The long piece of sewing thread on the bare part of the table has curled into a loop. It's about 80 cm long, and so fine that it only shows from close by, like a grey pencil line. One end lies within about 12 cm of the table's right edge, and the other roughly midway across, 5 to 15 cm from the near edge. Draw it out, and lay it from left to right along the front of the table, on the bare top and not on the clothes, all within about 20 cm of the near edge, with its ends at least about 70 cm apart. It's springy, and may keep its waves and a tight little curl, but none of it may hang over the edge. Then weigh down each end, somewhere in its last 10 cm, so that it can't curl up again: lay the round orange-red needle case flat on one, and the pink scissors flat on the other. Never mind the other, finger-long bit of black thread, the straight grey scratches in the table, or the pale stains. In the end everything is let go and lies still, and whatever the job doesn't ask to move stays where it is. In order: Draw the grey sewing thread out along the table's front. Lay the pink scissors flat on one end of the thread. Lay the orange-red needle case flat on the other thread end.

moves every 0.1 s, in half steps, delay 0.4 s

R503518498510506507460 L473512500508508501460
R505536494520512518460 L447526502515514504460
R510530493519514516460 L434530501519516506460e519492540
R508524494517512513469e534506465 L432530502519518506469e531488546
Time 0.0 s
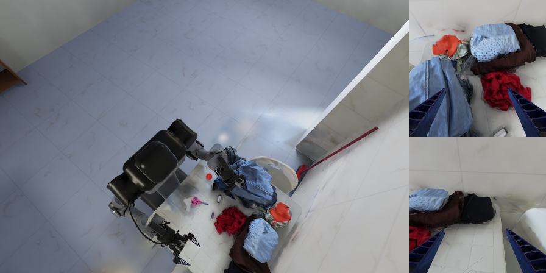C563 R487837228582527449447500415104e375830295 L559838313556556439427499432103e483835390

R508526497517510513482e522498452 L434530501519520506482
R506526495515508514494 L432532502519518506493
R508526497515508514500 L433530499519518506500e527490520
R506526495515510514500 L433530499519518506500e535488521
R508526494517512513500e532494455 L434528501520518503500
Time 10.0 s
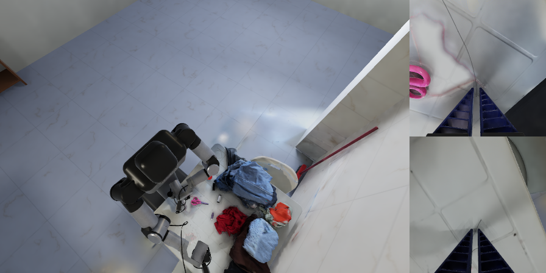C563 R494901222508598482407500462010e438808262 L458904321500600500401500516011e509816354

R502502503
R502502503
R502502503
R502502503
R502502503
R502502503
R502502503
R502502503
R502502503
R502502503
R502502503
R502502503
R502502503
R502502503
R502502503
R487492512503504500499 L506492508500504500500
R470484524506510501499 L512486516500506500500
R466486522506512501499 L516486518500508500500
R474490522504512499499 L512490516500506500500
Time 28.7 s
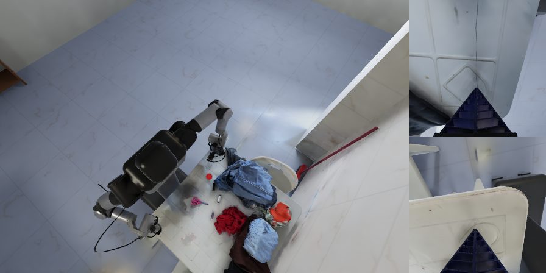C563 R417900272500600500433500574000e356818292 L524900408500600500419500558000e526767428

R503500493
R505502504
R507502510
R510502510
R511502512
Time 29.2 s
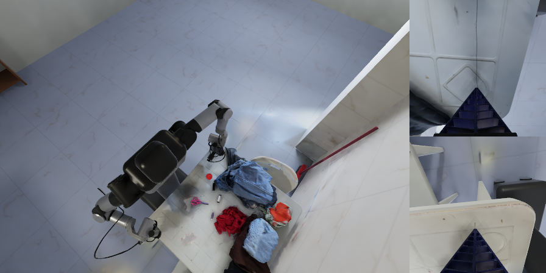C563 R416900266500600500429500571000e356817288 L524900408500600500419500558000e526767428

R510500510
R505500506
R504498502
hold
hold
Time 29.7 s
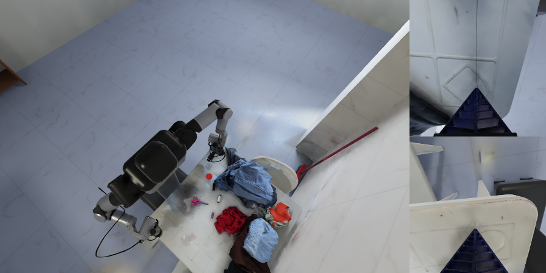C563 R418901268500600500429500571000e356818289 L524900408500600500419500558000e526767428

hold
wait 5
R500478500500484500540 L499492498500502500540
R500454500500470500540 L498484497500504500540
R516452505500462500533 L498478494500506500540
R531460515500462500513 L498474494500506500533
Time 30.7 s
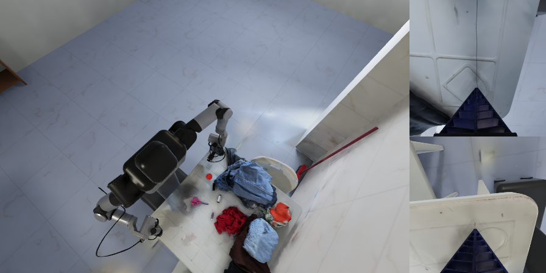C563 R419901268500600500429500571000e357818288 L524900408500600500419500558000e526766428

R545478524499460498500 L496472488499506498520
R547492528499460498500 L493472483499506498508
R550496531500460500500e545510450 L489478471500508500500
R550496531500460500500e552508445 L490482463500508500500
R547498528498460501500 L487490455498508501500
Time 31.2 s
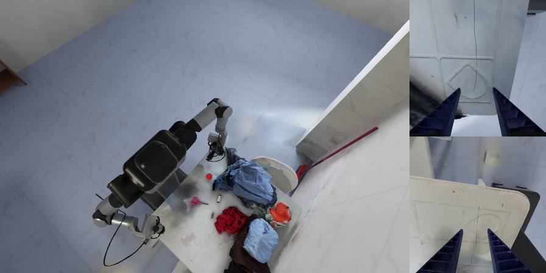C563 R423892271500600500413500549043e359817281 L523895407500600500421500562058e526763429

R547500530501460502500 L487496455498510501500
R550500531500460500500 L487498455497510500500
R548498529500462500500e565504460 L487498455499508498500
R550498531500462500500e570498457 L487498455500508500500
R548500525498460501500 L488496452498510501500
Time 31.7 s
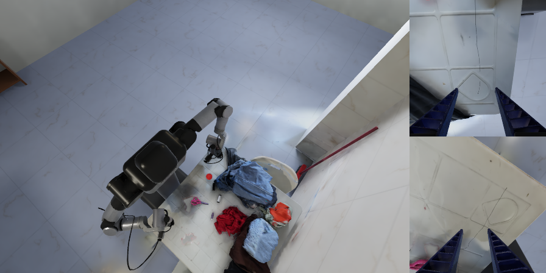C563 R435891279500600500401500514043e371820271 L520891400500600501426499567062e526762428

R548500529500460500500 L490496455500510500500
R548498529500462500500 L488496457499508498500
R548498529500462500500e577490474 L487498455497508500500e505528489
R548498529500462500500e582482470 L487498455498508501500e505530486
R549500524498462501500 L487498458500508500500
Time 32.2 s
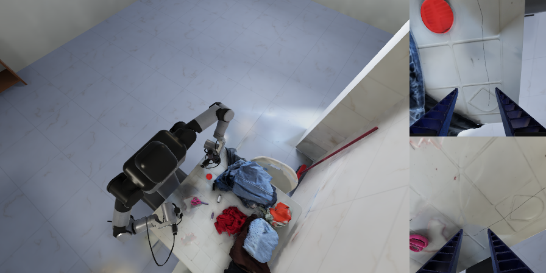C563 R448890287500600500402500479043e389822264 L517891389500600501431499573062e529768424

R548500529498460501500 L487496458500510500500
R548500529498462501500 L487496455500510500500
R547498528500462500500e577474494 L489498454499508498500
R549498526500462500500e580468491 L488498457497508500500
R552498524497462500500 L488496459498508501500
